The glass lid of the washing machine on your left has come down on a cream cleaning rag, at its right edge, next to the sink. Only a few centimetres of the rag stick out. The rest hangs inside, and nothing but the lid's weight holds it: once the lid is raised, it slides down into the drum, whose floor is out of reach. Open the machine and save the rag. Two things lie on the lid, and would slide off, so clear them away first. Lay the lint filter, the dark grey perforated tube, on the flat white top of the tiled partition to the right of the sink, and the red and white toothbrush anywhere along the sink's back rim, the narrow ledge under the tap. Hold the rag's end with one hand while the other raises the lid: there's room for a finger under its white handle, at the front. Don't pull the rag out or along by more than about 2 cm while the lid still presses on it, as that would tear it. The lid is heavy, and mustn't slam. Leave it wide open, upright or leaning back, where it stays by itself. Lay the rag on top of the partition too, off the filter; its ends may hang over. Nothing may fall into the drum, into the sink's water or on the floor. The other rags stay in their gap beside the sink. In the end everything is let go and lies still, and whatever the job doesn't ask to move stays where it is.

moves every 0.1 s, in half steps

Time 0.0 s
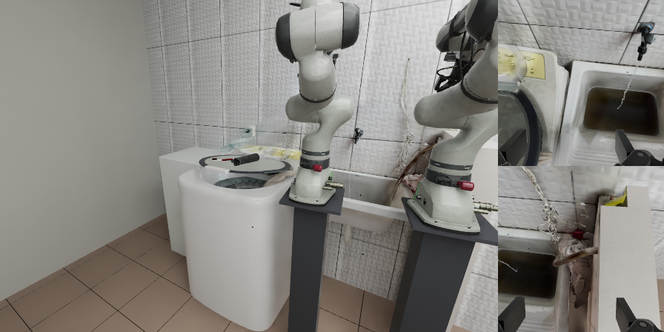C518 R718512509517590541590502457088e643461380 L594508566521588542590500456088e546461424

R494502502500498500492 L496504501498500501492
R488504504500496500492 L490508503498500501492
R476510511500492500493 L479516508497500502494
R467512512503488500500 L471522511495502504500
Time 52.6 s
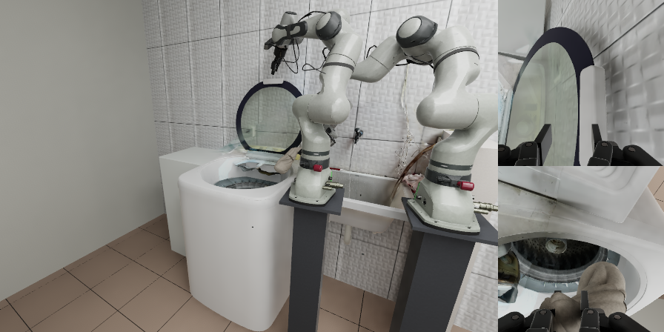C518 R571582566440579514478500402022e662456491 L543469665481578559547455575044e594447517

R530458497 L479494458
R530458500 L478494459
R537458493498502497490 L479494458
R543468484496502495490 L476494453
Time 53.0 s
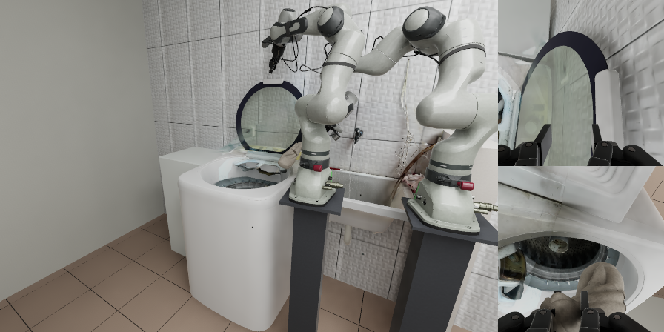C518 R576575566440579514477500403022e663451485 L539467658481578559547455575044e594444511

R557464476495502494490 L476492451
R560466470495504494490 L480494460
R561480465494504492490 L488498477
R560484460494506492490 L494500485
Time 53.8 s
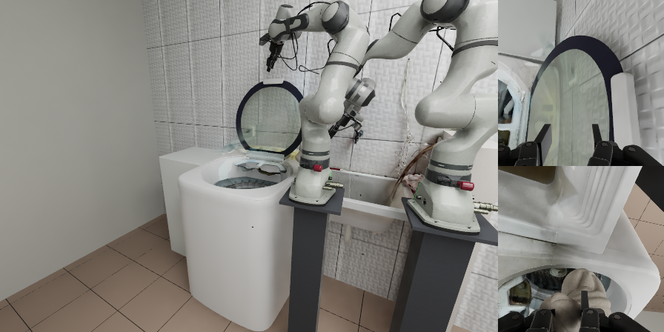C518 R601566553451586511471495405022e661438458 L534466648481578559547455575044e596442504

R564482462494506492490
R561480462494504492490
R558482464494504492490
R557484466494504492490
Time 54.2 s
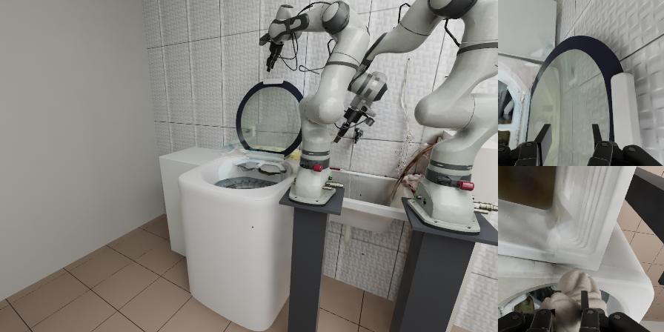C518 R614562546456590509467493406022e658436444 L534466649480578559548455575044e596442504

R555484464494504492490
R561482465494506492490
R561478462494506489490
R559478462494506489490
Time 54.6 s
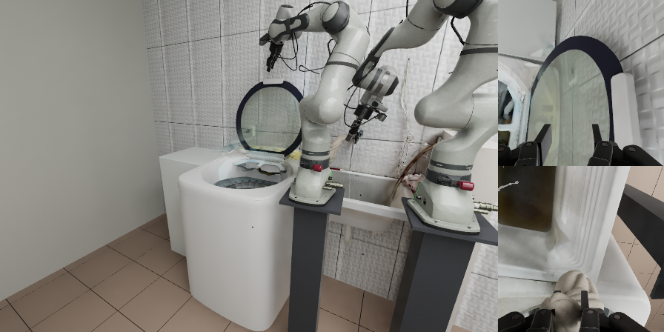C518 R624559540462592507463492407022e654435434 L534466649480578559548455575044e596442504

R553472461492506489490e488506437
R553470461492506489490e488508440
R549464459490508487490
R546462454492508486490
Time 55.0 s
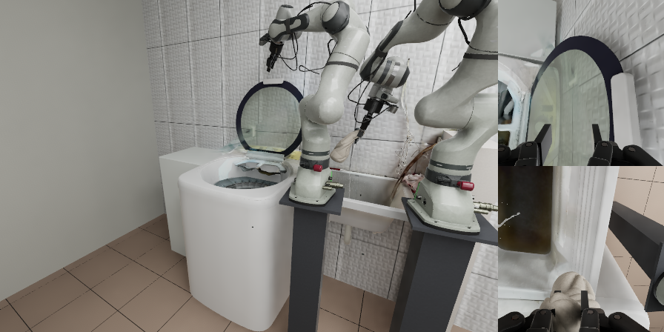C518 R637552531472596503457490410022e650438420 L534466649480578559548455575044e596442504

R542462456491508484490
R541464462490508487490
R543464461490508487490
R546460458490510487490
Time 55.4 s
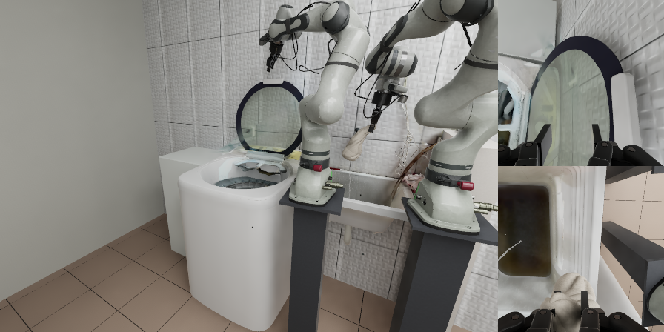C518 R646545523482598498450489414022e645442410 L534466649480578559548455575044e596442504

R545458457489510486490
R544460458489508486490
R541462462489508486490
R541462462490508487490
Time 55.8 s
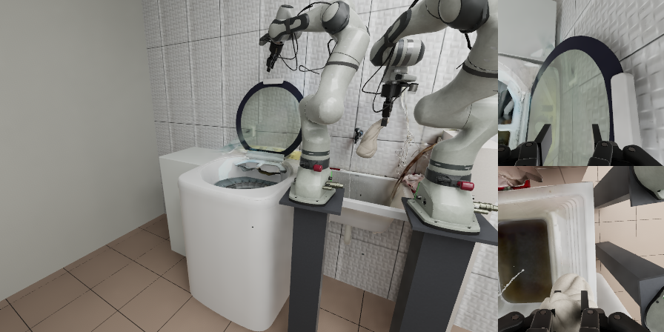C518 R655537514493599491444488418022e640446403 L534466649480578559548455575044e596442504

R540462460492508486490
R544460458490508487490
R544460455489508486490
R544458458489508486490
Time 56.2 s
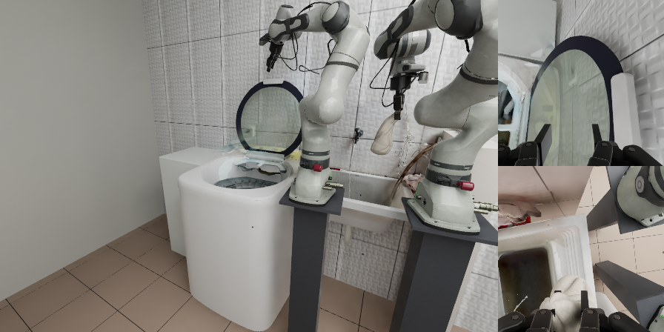C518 R664529506503599484437489423022e637450399 L534466649480578559548455575044e596442504

R545460460491508484490
R542460459490508487490
R542460456490508487490
R544460458490510487490
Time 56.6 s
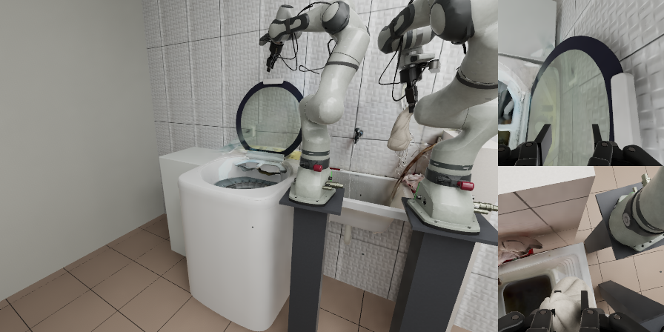C518 R674521497512596476431491428022e633452398 L534466649480578559548455575044e596442504

R540462460492508486490
R539464461490506487490
R540462460490508487490
R542460459490508487490
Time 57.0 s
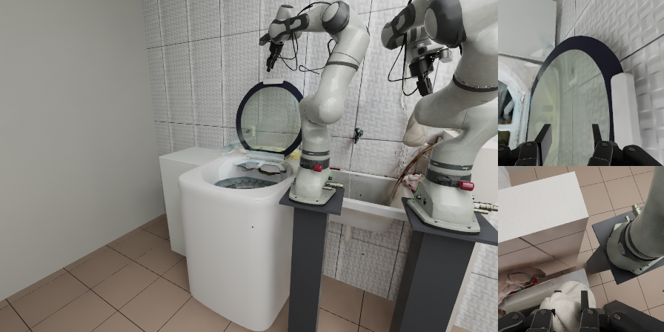C518 R682513489520593469426494433022e630454397 L534466649480578559548455575044e596442504

R544460458489508486490
R542460456489508486490
R540462460490508487490
R539464461492506489490
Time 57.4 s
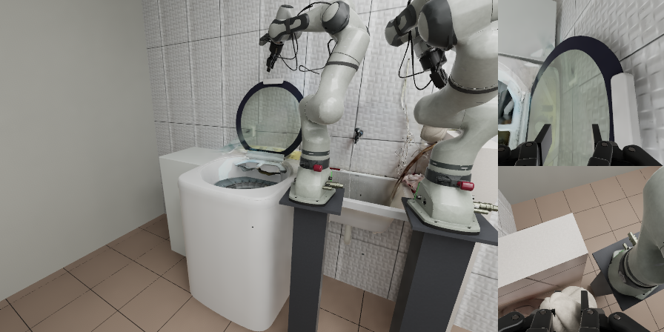C518 R692505481528588461421497438022e628455398 L534466649480578559548455575044e596442504

R540470460493506490490
R545474457493506490490e478514501
R550482456495504494490e480514500
R551492458
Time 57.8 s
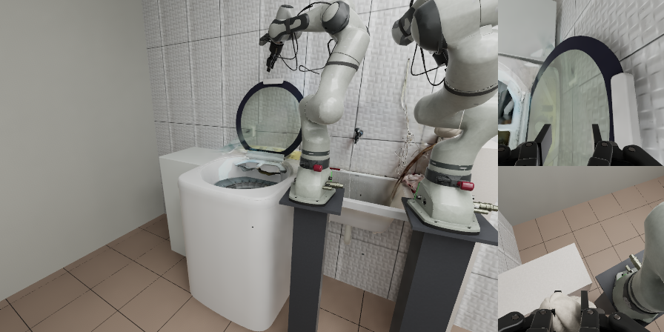C518 R701500472531584456419500442022e625457399 L534466649480578559548455575044e596442504

R554500458
R552504459
R531504475
R525502479
